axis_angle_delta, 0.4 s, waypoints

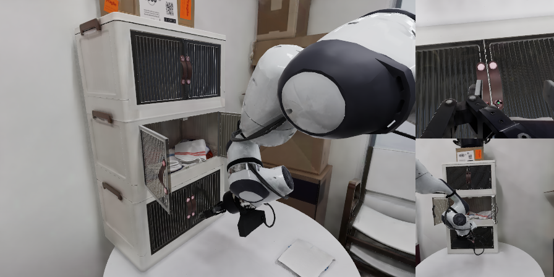R 685 64 182, 72 33 -61, -33 94 11, 72. Camera 57 406 650, 85 -46 -26, -48 -87 -1

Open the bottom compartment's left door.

position: 2.0 0.6 -1.5; rotation: -0.75 -0.47 -0.46 5.9; gripper: 7.2
